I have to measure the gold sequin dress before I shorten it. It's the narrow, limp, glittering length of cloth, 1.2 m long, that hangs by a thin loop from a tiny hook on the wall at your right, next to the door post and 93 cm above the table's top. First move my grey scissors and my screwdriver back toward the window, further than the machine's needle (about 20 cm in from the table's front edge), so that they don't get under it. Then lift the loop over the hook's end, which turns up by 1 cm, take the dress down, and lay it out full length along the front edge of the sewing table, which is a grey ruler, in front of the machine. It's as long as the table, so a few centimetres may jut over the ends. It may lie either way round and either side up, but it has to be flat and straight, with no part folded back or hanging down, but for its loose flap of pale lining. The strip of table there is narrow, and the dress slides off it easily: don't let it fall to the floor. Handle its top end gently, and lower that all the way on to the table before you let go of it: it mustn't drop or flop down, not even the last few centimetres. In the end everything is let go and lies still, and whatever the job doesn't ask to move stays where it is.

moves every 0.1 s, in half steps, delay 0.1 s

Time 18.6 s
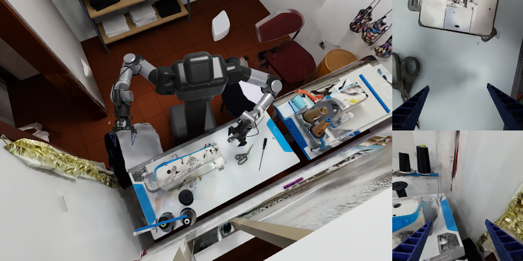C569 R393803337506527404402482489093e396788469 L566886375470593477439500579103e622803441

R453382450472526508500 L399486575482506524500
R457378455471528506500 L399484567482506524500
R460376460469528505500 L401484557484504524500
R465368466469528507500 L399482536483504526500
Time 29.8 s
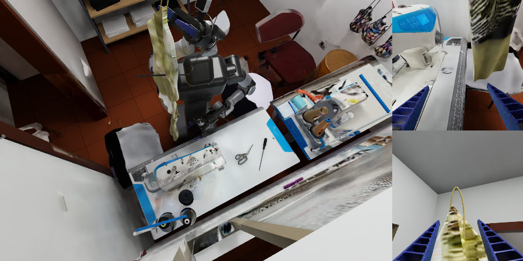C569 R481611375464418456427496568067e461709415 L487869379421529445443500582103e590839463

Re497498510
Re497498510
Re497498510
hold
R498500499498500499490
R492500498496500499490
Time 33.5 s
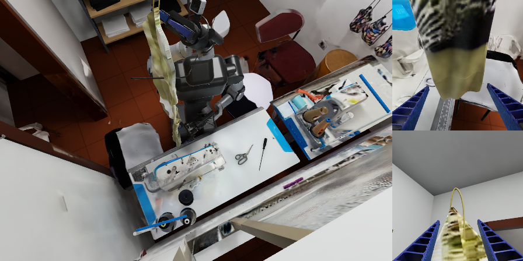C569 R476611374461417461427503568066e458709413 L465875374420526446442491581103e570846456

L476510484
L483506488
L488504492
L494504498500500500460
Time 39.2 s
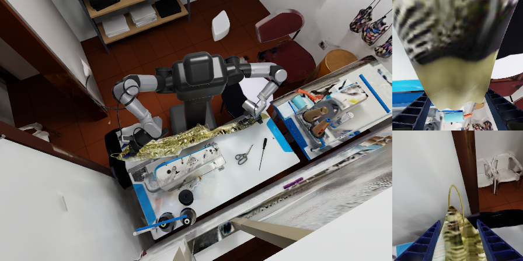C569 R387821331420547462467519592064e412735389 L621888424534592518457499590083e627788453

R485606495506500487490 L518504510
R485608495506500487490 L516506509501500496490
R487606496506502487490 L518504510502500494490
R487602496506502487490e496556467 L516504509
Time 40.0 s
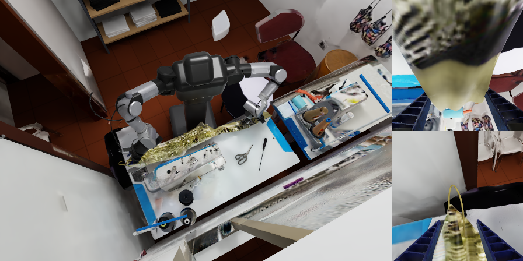C569 R384866329433567468471516594064e413755375 L627890427539590521456498590083e627788454

R491578495503500490490 L508508502
R493578496505500489490 L509508505
R494572492505500489490 L508506507
R495566488505500491490e499550491 L506506506
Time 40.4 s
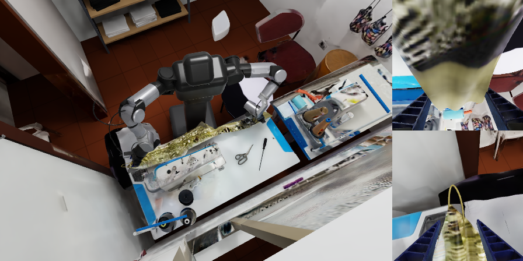C569 R383883329440574470472515595064e414765371 L628891427539590520456499590083e627789454

R500556479503500490490e502546492 L509506505500498500490
R502548473503500490490 L509506505
R506534466502498494490 L508504507500496500490
R510524461502496494490 L507504504499496502490
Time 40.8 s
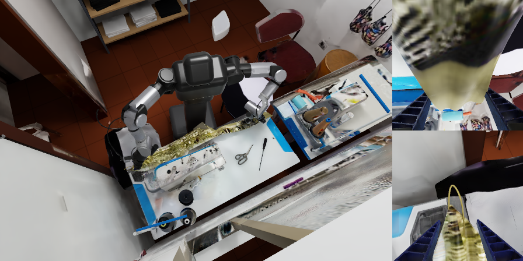C569 R384893325445579473473514595064e416772369 L629893428538590521455498589083e627789454

R519520460502494494490 L508504500
R525516453498494493490 L511502497498496499490
R517514474 L504502501
R510510482501498498490 L502502501
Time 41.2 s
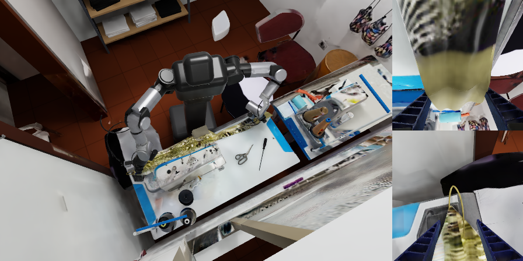C569 R387897318449581471470515594064e419776367 L630893429536591522453498588083e627788454

R508506488 L503502499
R505504489
R504502495
R503502497
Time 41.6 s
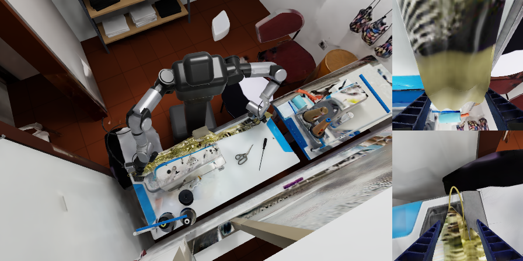C569 R388898317450582472470515594063e420778367 L631893429536591522452498588083e627788454

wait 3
R503502499
R503504499
R501506498
R501506498
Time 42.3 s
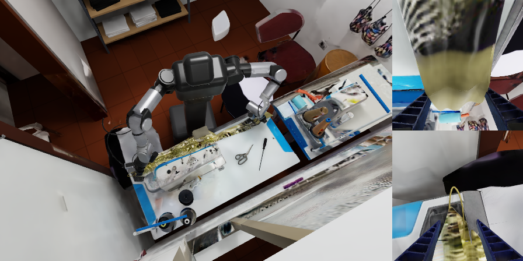C569 R388898316450582471470515594063e420778367 L631893429536591522452498588083e627788454

R502506501
R501504503503498499531
R503504503503498499531
R501504503501500498525
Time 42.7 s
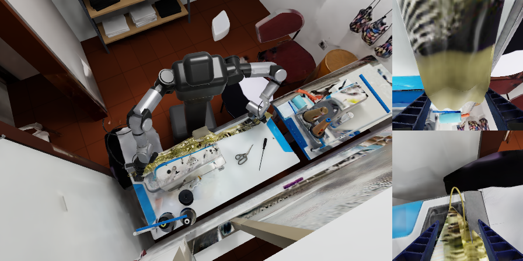C569 R388899316450582471469514594077e421779366 L631893428537591521453498588083e627788454

R499502502500502500506
hold
hold
hold
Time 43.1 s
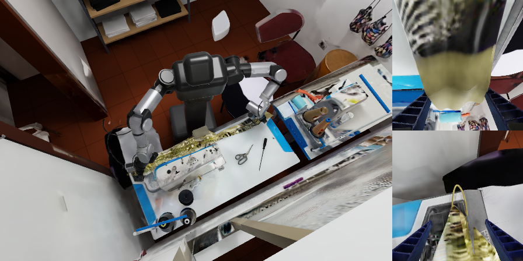C569 R388899316450582472469514594093e421779366 L631893428537590521453498588083e627788455

L501504503499498502490
L503508503499498504490
R500494500 L508516502496498505490
R501488503 L511522504496496505490
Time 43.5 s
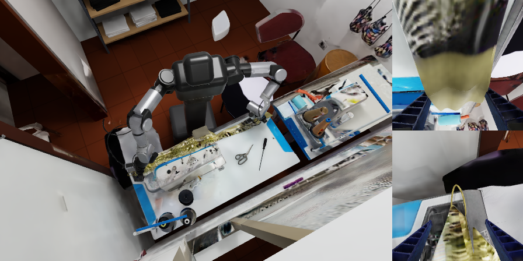C569 R388899316450582472469514594093e420778367 L631895429534592521452498588083e627788455

R505472506 L511520504
R506458508 L508518502497498501490
R507442517e468446522 L501514498
R508434528e459438529 L501508498
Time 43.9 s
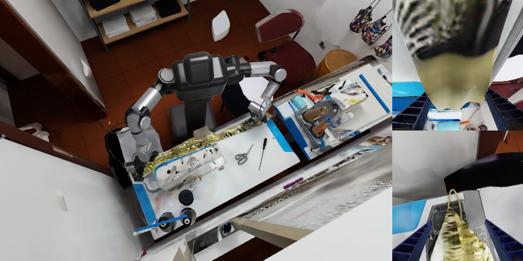C569 R389890318450582472469514594093e417771369 L633899430532593520451498587083e627788456

R515428545 L501504498500500500521
R518422558 L501502498500500500521
R513424567 L501502498500500500518
R515426561
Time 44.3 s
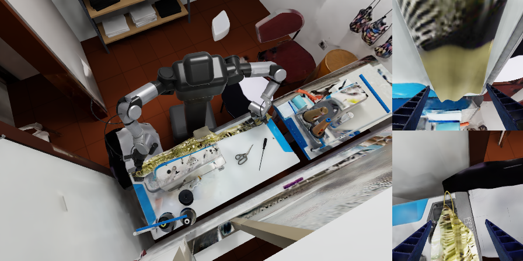C569 R391874329450582472470514594093e408759378 L633899430532593520451498587102e627789456

R514446544 L495492496
R509466530 L495484494
R503484516 L491464489
R502496507 L488448486
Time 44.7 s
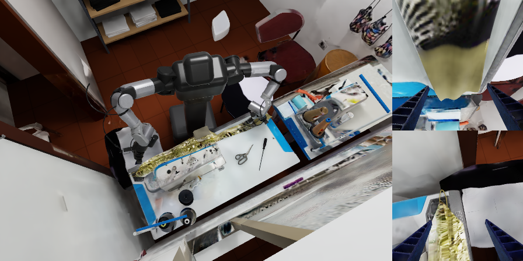C569 R392866335450582472470514594093e402753386 L632896430532592521450497587103e627785456

L493434487
L500428494
L513420500
L521418507
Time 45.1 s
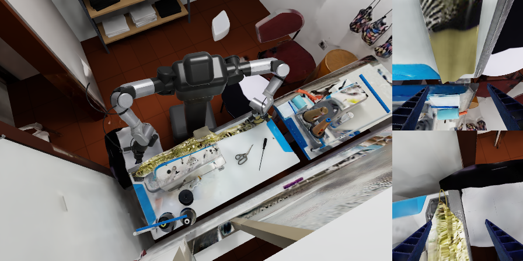C569 R393866335450582472469514594093e401753387 L631884429532593521450498587103e628775455

L522436509
L515458507
L503482503
L500494500
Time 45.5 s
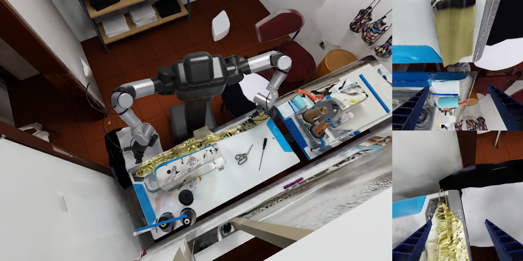C569 R393866335450582472469514594093e401753387 L635872431532592520451498587103e625759455

hold
hold
hold
hold
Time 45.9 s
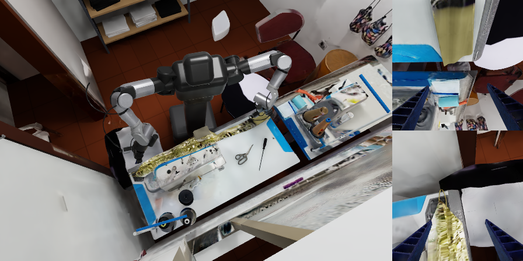C569 R393866335450582472469514594093e401753387 L635872431532593520451498587103e625758455

hold
hold
hold
hold
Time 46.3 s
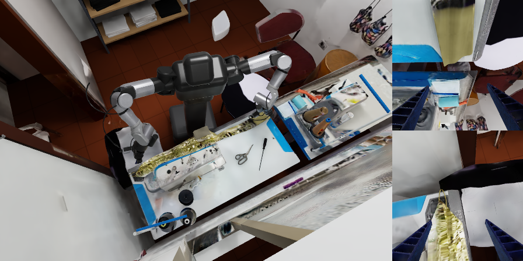C569 R393866335450582472469514594093e401753387 L635872431532593520451498587103e625758455

hold
hold
hold
hold
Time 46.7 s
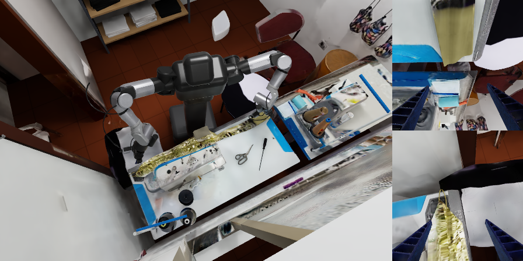C569 R393866335450582472469514594093e401753387 L635872431532593520451498587103e625758455

done
